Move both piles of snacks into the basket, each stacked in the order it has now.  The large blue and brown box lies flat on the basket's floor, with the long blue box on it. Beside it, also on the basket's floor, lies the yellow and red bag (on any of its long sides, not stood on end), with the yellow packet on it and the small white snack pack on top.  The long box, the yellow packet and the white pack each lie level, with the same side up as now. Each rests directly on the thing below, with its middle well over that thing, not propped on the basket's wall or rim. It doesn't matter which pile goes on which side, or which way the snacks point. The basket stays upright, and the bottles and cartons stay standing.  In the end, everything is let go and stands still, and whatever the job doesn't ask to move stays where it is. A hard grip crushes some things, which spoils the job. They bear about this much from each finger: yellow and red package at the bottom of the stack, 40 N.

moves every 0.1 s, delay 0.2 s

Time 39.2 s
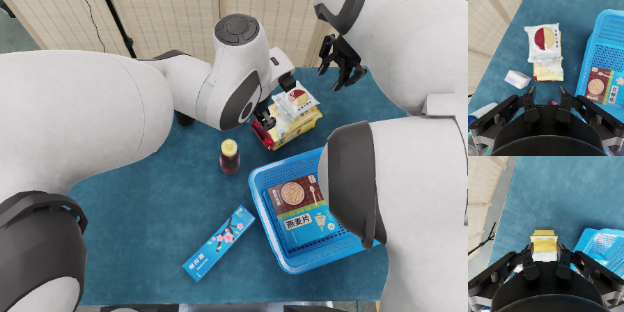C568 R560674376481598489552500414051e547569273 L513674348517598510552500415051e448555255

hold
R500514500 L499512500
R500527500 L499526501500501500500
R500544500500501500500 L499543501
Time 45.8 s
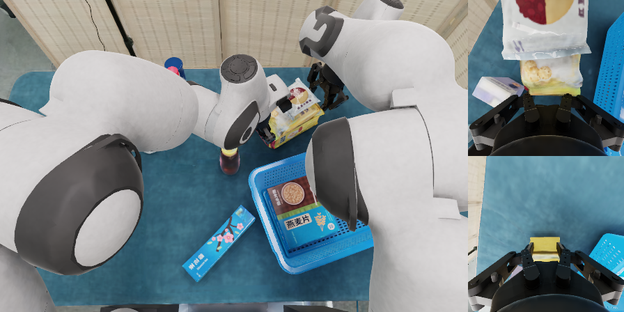C568 R557696374478597490550502413051e546576279 L517699352521597511551499414051e452567271

R499438455494512502500 L545412494503514495500
R502441447494518501500 L548415492502520495500
R502445444495522500500 L548421491502523496500
R498453443495525500500 L546431491502526496500
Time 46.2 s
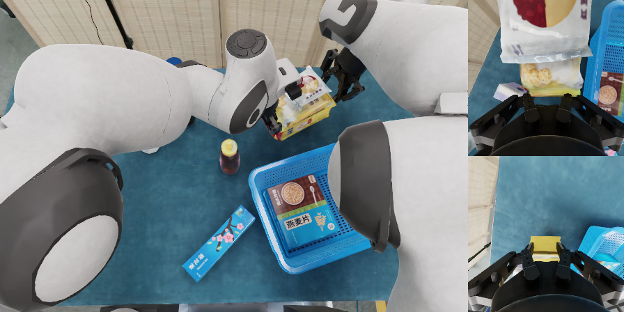C568 R562680370475597492542504409051e549566271 L521684351521597509543499410051e450562265

R495460445496526499500 L546439491502527496500
R493466448497527499500 L546447491501528496500
R491469451497527499500 L547452491501528496500
R489471453498527499500 L549456489501529496500
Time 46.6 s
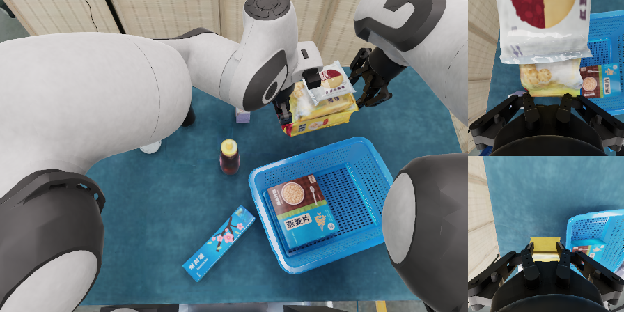C568 R573665356476597498515502401051e556554253 L528667349519598502516499401051e449559261

R489472455499527499500 L551460487501529497500
R489474456499527499500 L554468483500529497500
R490476457500527499500 L556475480500529497500
R490481457501527500500 L558484475500529497500
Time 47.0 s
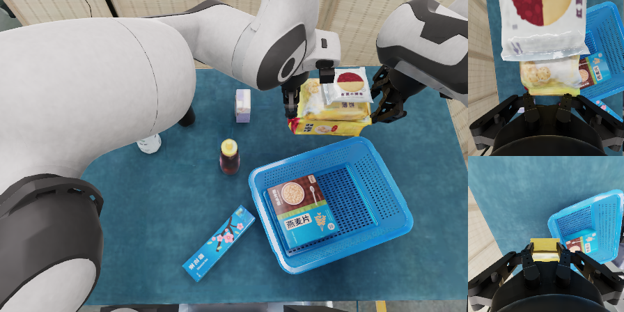C568 R577659344479598501491499400051e562548238 L532659348517599498492499400051e450559261

R491485457502528500500 L560490471499529497500
R491488456503528500500 L561495465499530497500
R492489456503528499500 L562497460499530497500
R492487457504528498500 L562498456498530497500
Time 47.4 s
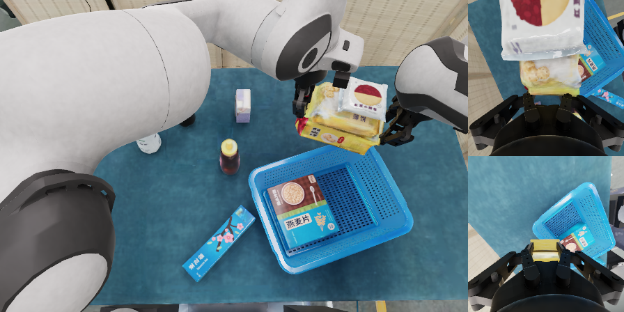C568 R581658328482598503464497407051e569546220 L538656345512599495465499406051e452561263

R492486459504527498500 L562497452498529497500
R493484461505527498500 L562496449497529496500
R494483463505527497500 L562495446497529496500
R494485466506528497500 L561498445496530496500
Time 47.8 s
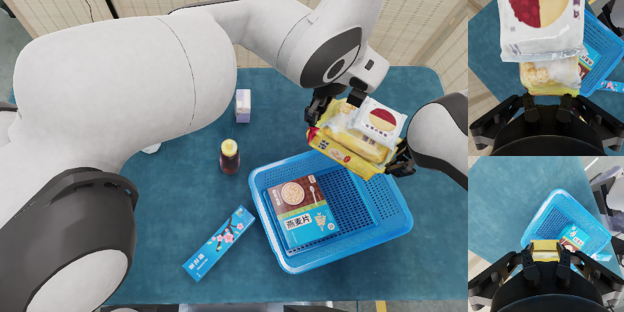C568 R584659311485599505439495421051e571547202 L548657339508599493440499420051e456564265

R494487469506528497500 L560500443495530496500
R493492478506527497500 L555506447495528497500
R492496486507525497500 L551511450494527497500
R491503496507523497500 L544518456494524497500
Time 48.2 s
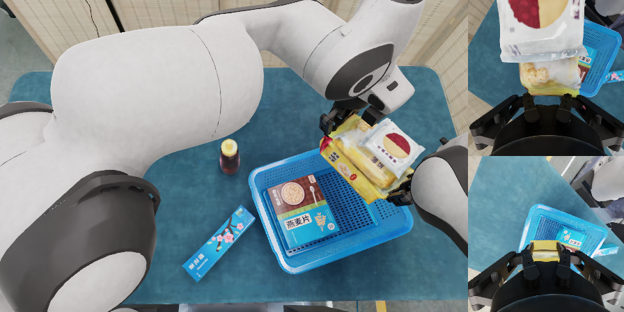C568 R585661295489599506420495441051e567551185 L558659332506600492420500439051e461567267

R492508505507521496500 L539524462494522497500
R495513511507515496500 L533528468495517498500
R499515515506511495500 L529530473496513498500
R503514519506507496500 L525528474496508498500
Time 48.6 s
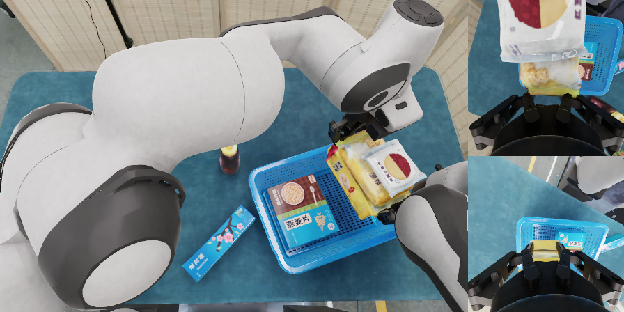C568 R582667286491599507408494460051e561555177 L564665328503599491409499459051e465572270

R507515521505504495500 L523526474496505498500
R509517522504502495500 L520523475497504498500
R507524519503501496500 L518521473497503498500
R505529515502501497500 L517520471497503499500
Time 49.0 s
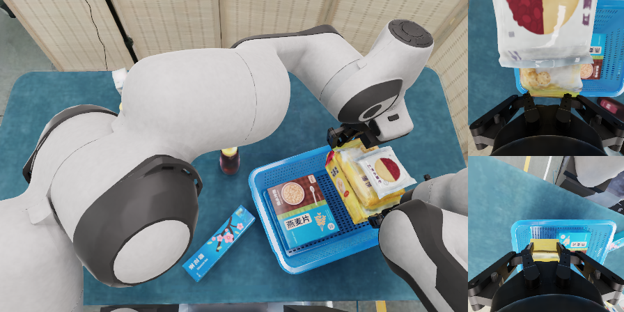C568 R581673286492599510406496467051e561553181 L566677329503599490406500465051e468578273

R502532513502501497500e555493533 L515520470497503500500
R499533512502501498500e556495533 L513520470497503500500
R496532513503501499500e548495537 L511519471497503500500
R495529514504501499500 L510518472497503500500
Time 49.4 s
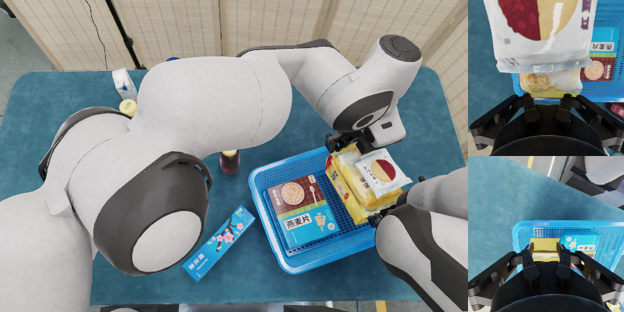C568 R583680286495599509406498466051e566550187 L568684329504599490406501465051e469581275

R498527514504501498500 L511517472497502500500
R500527513503500497500 L512517471497502500500
R500527512503500497500 L512518470497502500500
R501526512503500497500 L513516470497502500500
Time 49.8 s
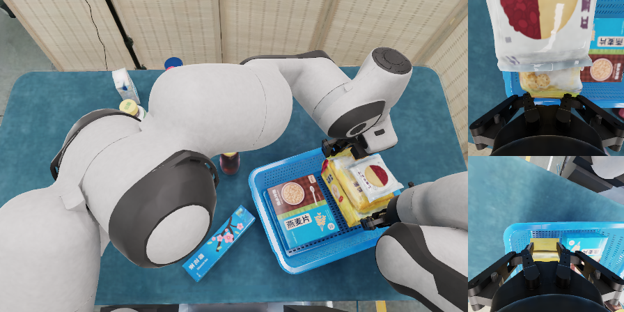C568 R582688287493599510406497467051e577550195 L567692330504599490406500465051e471585277

R501525512503500497500 L513515470497502499500
R500523513503500497500 L512513470497502500500
R500520514503500498500 L512511471497502500500
R501513509503499497500 L509507474498502500500
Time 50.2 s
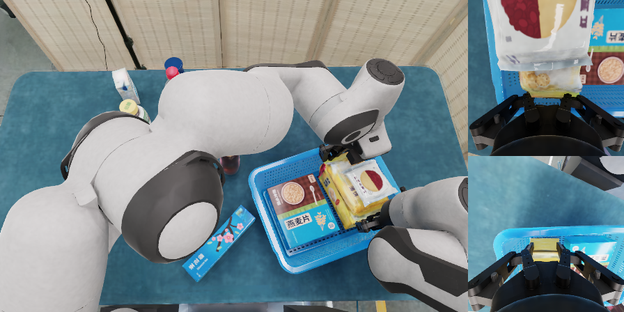C568 R582696286494599509405497468051e577547208 L567698329504599490406500466051e472588278

R503507504502498496500 L506505476499502501500
R507501494500499495500 L502504487501501501500
R510500483497500495500 L499503498504501502500
R510499483497501497500 L498502500503501502500
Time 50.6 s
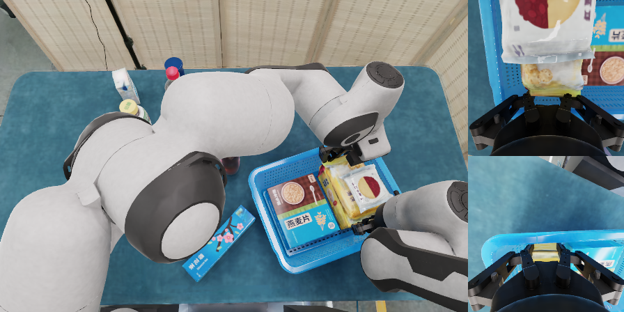C568 R582700285494600508406497467051e577547216 L568699329503600491406500467051e472588278

R510497485 L497501502503501502500
R508496495 L497499499
R507497500 L498497495
R507498501498501498500 L498497495
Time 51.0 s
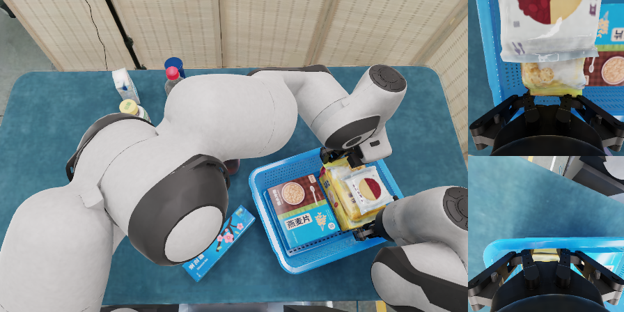C568 R582699282496600507406499466051e581548211 L568700329503600492406500467051e473588277

R509499502498501497500 L498497495
R512500502499502497500 L497497495
R514499502499502497500 L497496495
R515499502500502497500 L497496495
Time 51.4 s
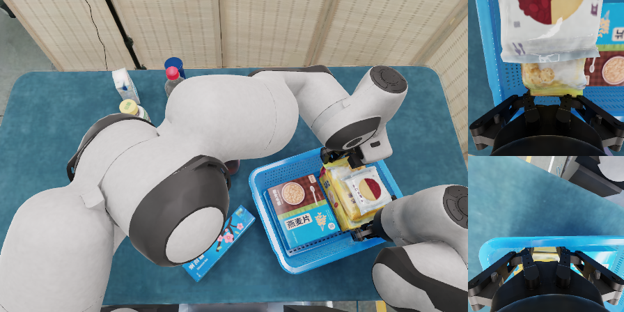C568 R580699282495600506406497466051e584549207 L569700329503600493405500467051e473588277

R515499502500502497500 L496496495
R515499503500502497500 L496496496
R514498504500502497500 L496496497
R514498504 L495497498
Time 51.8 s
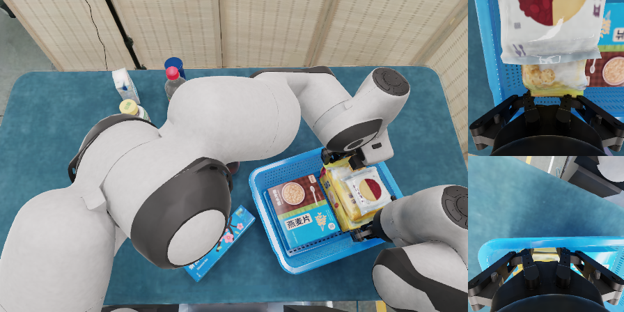C568 R580699281495600506406498466051e584549207 L569700328502600494405500467051e474588277

R511498504 L496497500
R508499503 L497498501
R504499502 L498499501
hold
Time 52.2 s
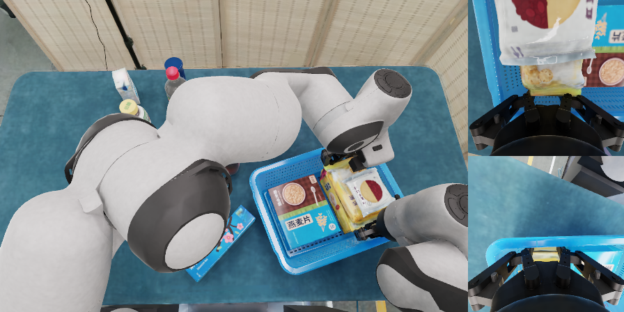C568 R583699282497600506405499468051e584549207 L568699327501600494405499468051e474587276

R498501500
R497501500
R497501500
R497501500
R497501500
R497501500
R497501500
R497501500
R498501500
R498501499
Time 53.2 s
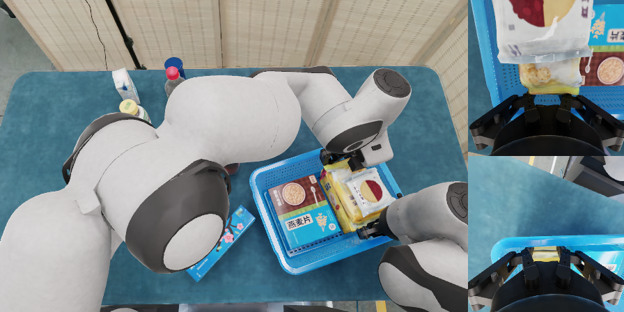C568 R584699283498600506405500468051e584549207 L567699328501600495405499467051e473586276

L502501499
L502501499
L502501499
L502501499
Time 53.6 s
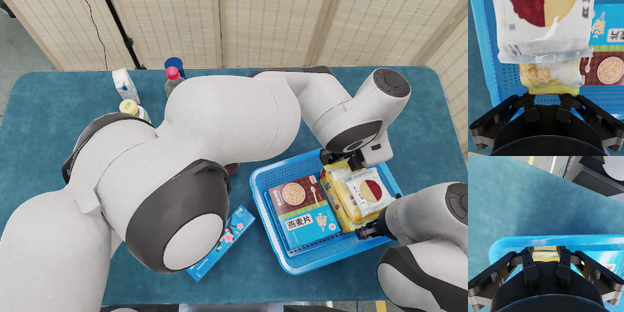C568 R583699282498600506405500468051e584549207 L567699328501600495405499467051e473586276

hold
hold
R502500499
hold
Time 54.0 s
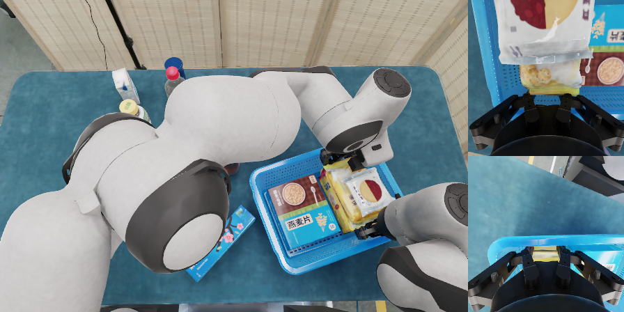C568 R583699282498600506405500467051e584549207 L568699328501600494405499467051e473586276

hold
R502487499 L500488501499500499532
R502474498 L500475502500500499532
R502460498 L500461503500500500530
R501448500 L497450504501501501517
R499441502504501504500 L494449502501501502505
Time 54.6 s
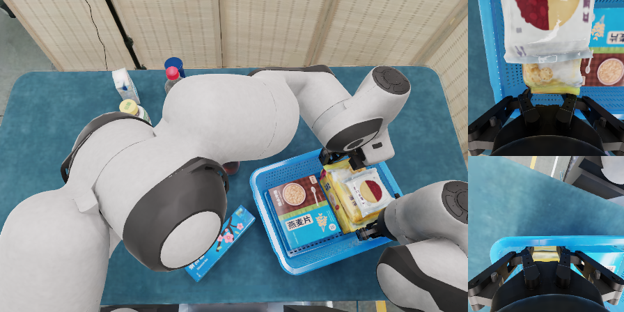C568 R584697281500600503406502467051e583550204 L568697328503600493406501466071e473585276

R496438503505500505500 L492453500501500503500
R493432505505499506500 L489464497500497503500
R493428505504497506500 L487473495500494504500
R493429504503496506500 L483482492499490504500
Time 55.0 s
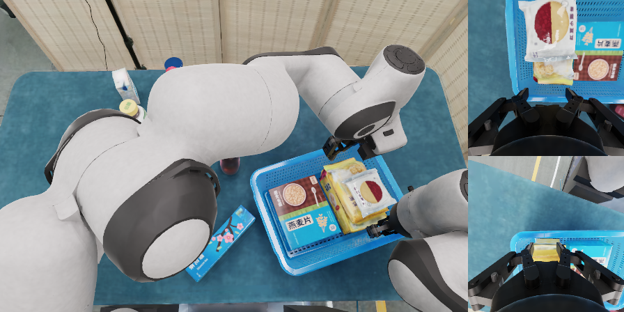C568 R586684281503600503405504469051e586558182 L569685329504600494406502466083e471581274

R494433503503495506500 L479488489499487505500
R494445501503495506500 L470491483500482506500
R493454500502495506500 L462492478500478507500
R492467498501496506500e514525482 L449491470501472509500
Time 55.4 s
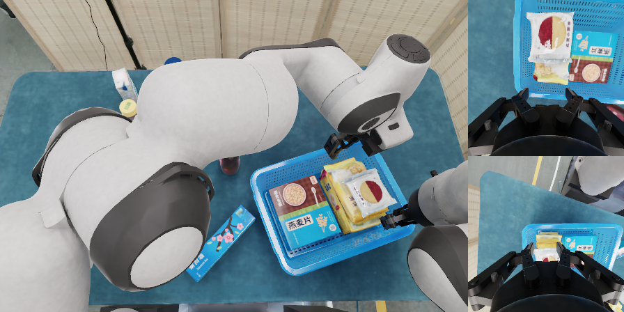C568 R586666283503600505405505468051e586568167 L568680328504600492409500458083e469578272

R491476498500496506500e515521487 L440491464502468509500
R489483497500496507500 L431490460502464510500
R488487497500497507500 L425489458503461511500
R488489497500497507500 L423488459503460511500
